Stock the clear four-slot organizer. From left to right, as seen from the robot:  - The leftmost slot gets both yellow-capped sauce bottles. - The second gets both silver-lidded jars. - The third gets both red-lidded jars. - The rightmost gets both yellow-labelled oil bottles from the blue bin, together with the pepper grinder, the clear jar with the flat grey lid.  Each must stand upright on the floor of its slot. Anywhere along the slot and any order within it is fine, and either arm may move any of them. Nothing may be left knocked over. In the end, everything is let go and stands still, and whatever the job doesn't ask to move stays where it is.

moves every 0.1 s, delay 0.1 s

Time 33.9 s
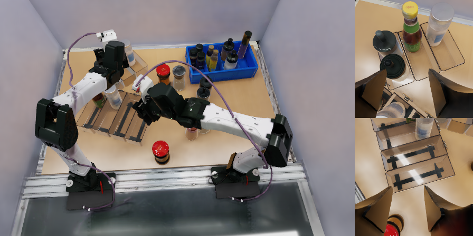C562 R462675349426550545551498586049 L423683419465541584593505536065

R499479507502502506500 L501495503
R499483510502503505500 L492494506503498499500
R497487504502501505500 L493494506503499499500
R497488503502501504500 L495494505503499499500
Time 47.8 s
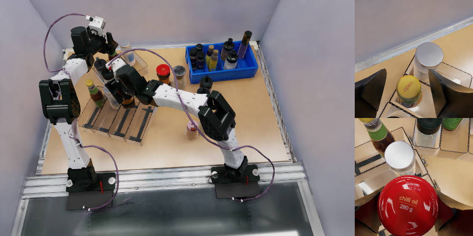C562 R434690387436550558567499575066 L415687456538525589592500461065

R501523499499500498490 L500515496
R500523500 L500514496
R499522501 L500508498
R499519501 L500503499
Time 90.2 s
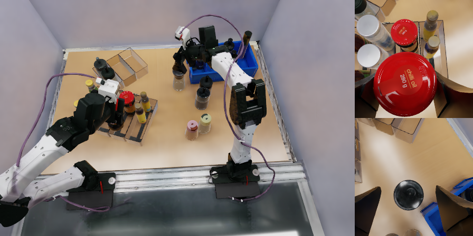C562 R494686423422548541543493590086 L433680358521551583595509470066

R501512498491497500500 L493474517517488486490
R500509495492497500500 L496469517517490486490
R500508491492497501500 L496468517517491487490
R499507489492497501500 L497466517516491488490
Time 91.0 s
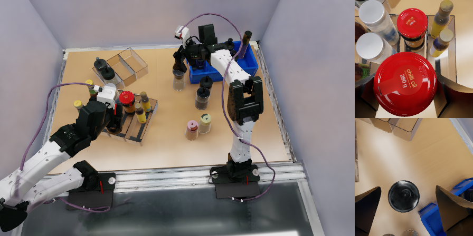C562 R495688425422550538542496591086 L430686358517550585597508477066

R500507492494498500500 L500462515515493489490
R500505494496499500500 L500464515514494489490
R500502496 L502468513513495490490
L504474511510498492490
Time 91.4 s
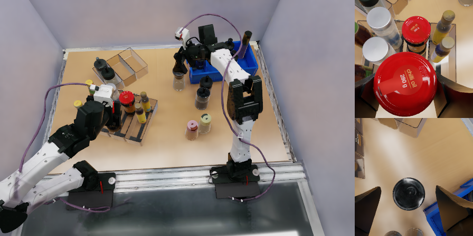C562 R495690423421552534540501592086 L429683359514544589598506481066

L506479508508499494490
L506485505505501495490
L505489503503501497490
L504492501502501498490
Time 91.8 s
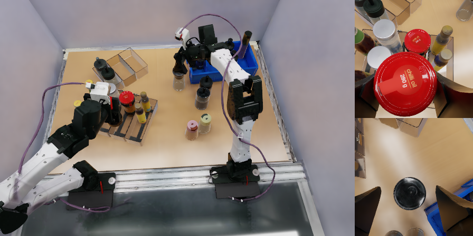C562 R495690423421552534540501592086 L429679361514538592599503484066

L503495500
L503496500
L502496500
L502497500
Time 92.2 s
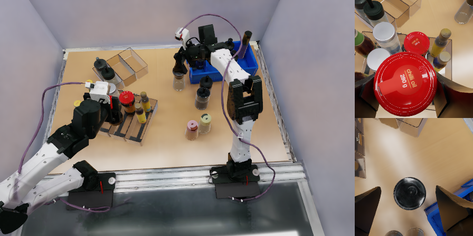C562 R495690423421552534540501592086 L430678362514536592599502484066

hold
hold
L501503499
L500503499
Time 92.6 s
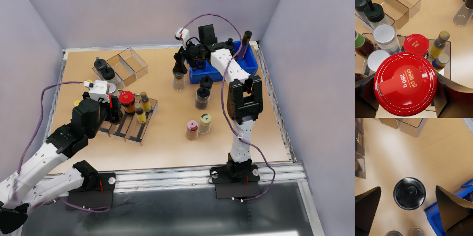C562 R495690423421552534540501592086 L430677362514535592599501484066

L500503499
L500503499
L500502499
L500502500
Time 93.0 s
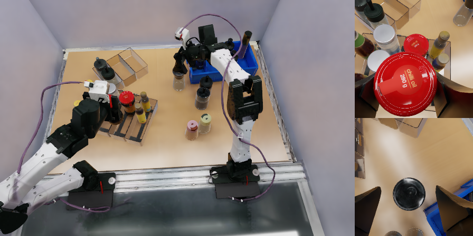C562 R495690423421551534540501592086 L430677362514535592599501484066

L500503499
L500502499
L500502499
L500502500
R497503502501500500500 L502509499500502500490
R493508503502499500500 L504517498501502499490
R492520504 L504528497
R493530504502499500500 L503538497
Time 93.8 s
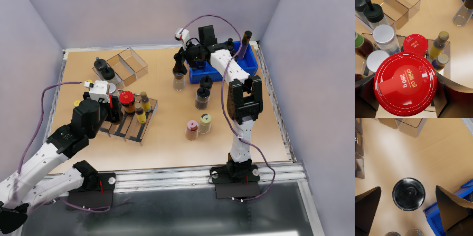C562 R495691423421551534540500592086 L430678362515535593599501484066

R493536503 L501538498499501501490
R493537503 L500531499
R493532504 L500521500
R493530505500499499500 L500516500501501499490
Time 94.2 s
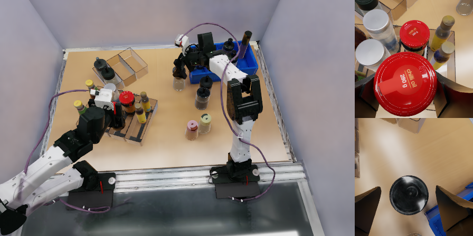C562 R494698423421550535540499592086 L431688361515537592598502483066

R494529504 L500512500
R494529503 L500509500
R496528501497499499500 L500507500
R496526500496499499500 L499508499
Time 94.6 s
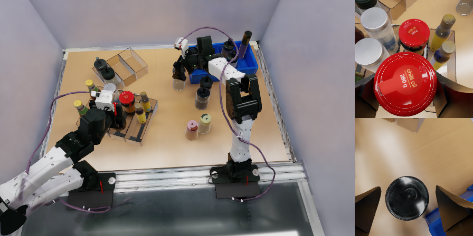C562 R494702423421550535540498592086 L431689361516536592598501483066

R496523501497499499500 L499509499
R496520500497499499500 L500509499
R496519500497499499500 L501510499
R496518500497499499500 L501509501501500499490
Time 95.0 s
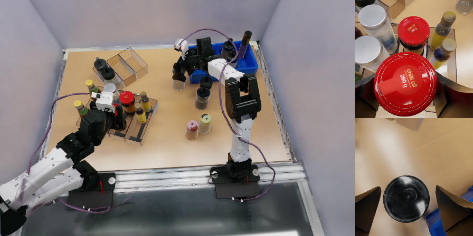C562 R493703423421550535540498592086 L431691361517536592598501482066

R496518499496499499500 L500510501
R496519499496499499500 L500511501
R497517499497499499500 L499509501501500500490
R497510499 L500506501
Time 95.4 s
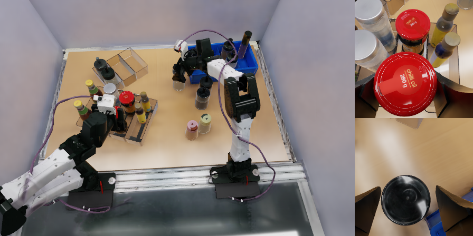C562 R493707423421551534539500592086 L431696360517537591598501481066

R498501500 L500502501
R499497500
R500497501
R500497501
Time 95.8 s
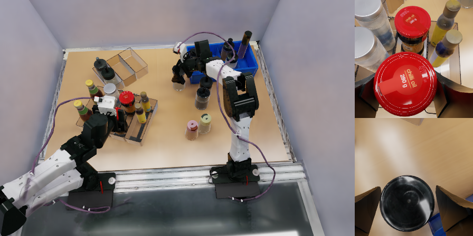C562 R492709423421552533539501592086 L431697360517536592598501481066

R500497501
R500497501
R501497501
R501498500
R500497500
R500498500
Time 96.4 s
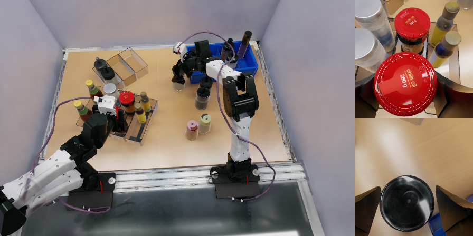C562 R492709423421552533539500592086 L431697361517536592598501481066

R500498500
R501498500
R501498500
R501498500
hold
R500498500
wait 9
R500498500500501500461 L500506501
R500499500500501500461 L501511503501500499490
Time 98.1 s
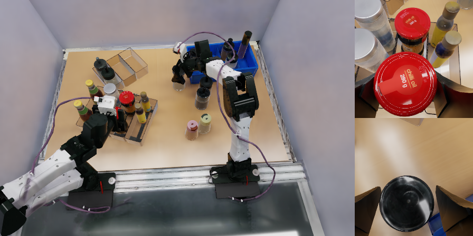C562 R492709423421551533539500592081 L431697361517536592598501481066

R501499500500501500472 L501518502
R500499500500500500486 L502522502
R500499500500500500486 L503520501
R500499500500500500486 L504516502
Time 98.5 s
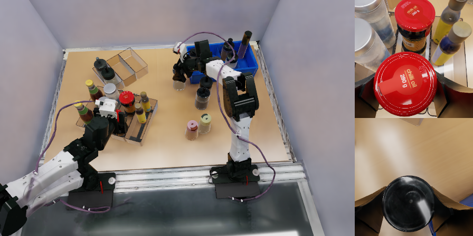C562 R492709423421551533539500592062 L430703360516536592598501482066

R499487501501500501490 L504511502501501499490
R498476502502499501490 L504508503
R498467500503500502490 L503507502500500499490
R496457498504500502490 L502510500499501500490
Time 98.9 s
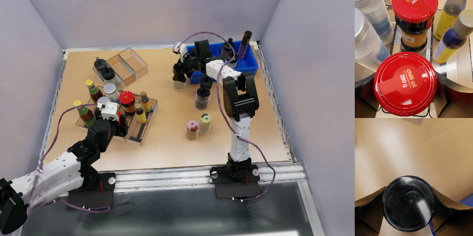C562 R493708423421552533539501592062 L430707361517535592598501482066

R493449488505500502490 L499516495495501503522
R489444478505500503490 L496523491491501506522
R483444462504500503490 L495523490491501507519
R480450448502501502490 L494528488489501508500
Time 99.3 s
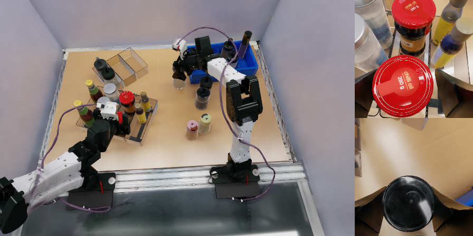C562 R492698418421551535539498592062 L431706362517532593598499482085

R479460440 L494528488489501508500
R478465440497502500490 L494528488489501508500
R478467443497504500490 L494528488489501508500
R479469445497505500490 L494528488489502508500
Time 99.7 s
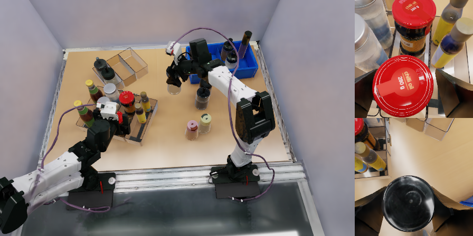C562 R485684399421550534538496593062 L431706362517532593598499482086

R477470445497505500490 L491520484489501509500
R476471446496506500490 L489510480489500509500
R473471449497506500490 L491489478492500506500
R471473451497507499490 L494467479496500503500
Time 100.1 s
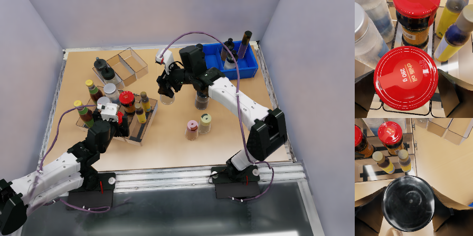C562 R478674379421551534537497593062 L430708359516537592598502482086

R466473455497507499490 L487457483497500502500
R461470458498508500490 L477461485495499504500
R454466467500507503490 L459464491493495506500
R448468473501507504490 L449463497492493506500
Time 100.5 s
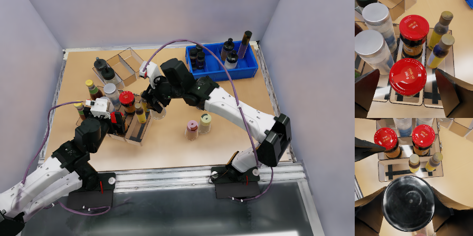C562 R467668359422555531536498593062 L427689357517529594599497483086

R448480487500507504490 L441464504492492506500
R450493498500506502490 L442465508493493505500
R459502507499506501490 L443472512493495505500
R466501512500506502490 L446479517492498504500
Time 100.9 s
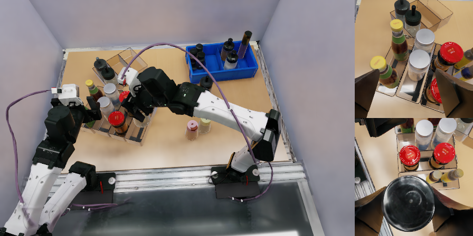C562 R453663349421554530535499594062 L404671360494526596600497507086

R472496512501505504490 L447489518491500503500
R476492512502504505490 L448493517493501501500
R478490511502503505490 L461498512495504500500
R478489511502502506490 L470497508498506500500
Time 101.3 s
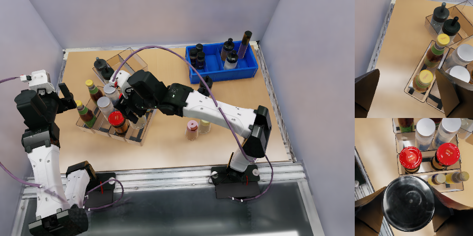C562 R449667350424557531538499593062 L380667364478533592597500524086

R480488510503502506490 L484496504500508500500
R482488509502502506490 L490495502500508500500
R483487509503502506490 L496492501501507500500
R483487509503502506490 L498493501501506500500
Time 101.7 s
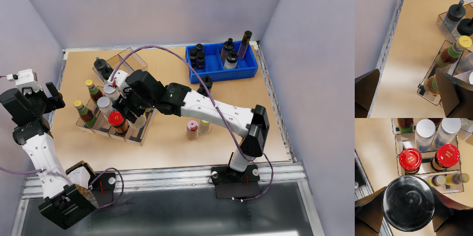C562 R448667350424557532538499593062 L370669365477536590597499525086

R483487509503502506490 L502495501500506500500
R483487509502502506490 L504496501500505500500
R485488507502502506490 L506496501500505500500
R491491505502501505490 L506496501500505500500
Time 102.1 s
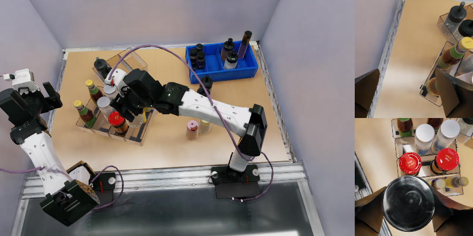C562 R445666352423555533539499592062 L369669365477536591597499524086

R496494502501501503490 L507496500500505500500
R499497501 L507496500500505499500
L506497500499504499500
L504499499
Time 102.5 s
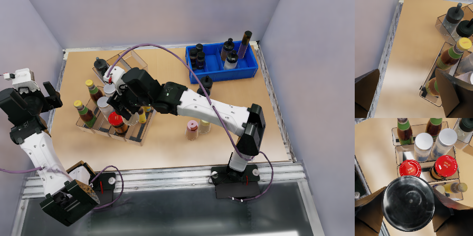C562 R443664353422552534540499592062 L370667366480534592598500522086

L503503498
L502507497497500498500
L501507497
L500504498
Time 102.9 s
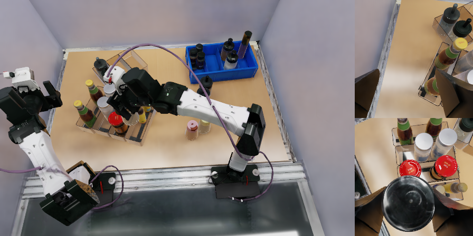C562 R443664353422552534540499592062 L370667366482535592598500520086

L499503499
hold
hold
hold
